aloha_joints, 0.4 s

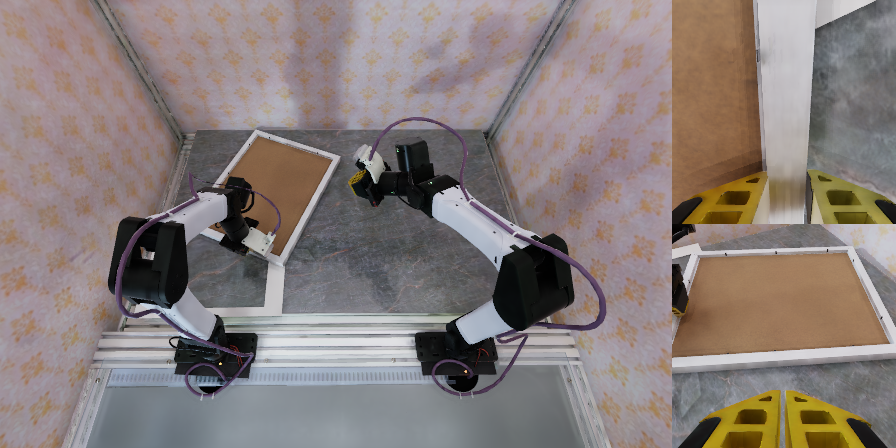R joints 23 89 66 -13 -33 -22, 366 -45 217, 40 77 -50, 89 -47 -1, 0. L joints -5 97 57 -50 2 105, 275 259 32, -1 -3 -100, -92 39 0, 17. Camera -112 3 852, 49 0 -87, 0 -100 0
[-0.091, 1.691, 0.997, -0.872, 0.031, 1.825, 0.19, 0.410, 1.562, 1.156, -0.228, -0.573, -0.377, 0.00]

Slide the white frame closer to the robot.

[-0.329, 1.621, 0.958, -0.901, 0.034, 1.447, 0.00, 0.410, 1.562, 1.156, -0.228, -0.573, -0.377, 0.00]
